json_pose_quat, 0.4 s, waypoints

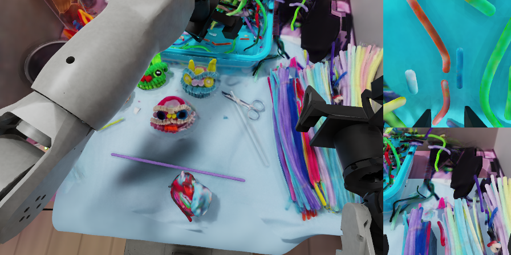R 448 -253 153, 93 -1 -36, -2 -100 -1, 89. L 669 -3 23, 15 -6 -99, -89 42 -16, 25. Camera 253 -38 510, 31 6 -95, 9 -100 -4
{"right": {"position": [0.448, -0.253, 0.153], "rotation": [0.000, 0.824, -0.010, 0.566], "gripper": 0.089}, "left": {"position": [0.669, -0.003, 0.023], "rotation": [0.045, -0.533, 0.842, -0.066], "gripper": 0.025}}

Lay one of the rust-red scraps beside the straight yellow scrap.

{"right": {"position": [0.449, -0.253, 0.155]}, "left": {"position": [0.668, -0.011, 0.017], "rotation": [0.044, -0.531, 0.844, -0.066], "gripper": 0.024}}
